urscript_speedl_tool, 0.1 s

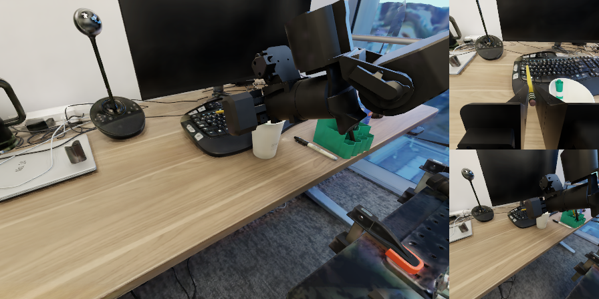R 47 165 413, -49 38 78, 84 -1 54, 5. Camera 329, -1 54 84, 100 2 0

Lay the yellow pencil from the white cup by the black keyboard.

speedl(in_tool([-0.149, -0.159, 0.168, 0.25, 0.31, -0.09]), a=5)
rq_move(255)
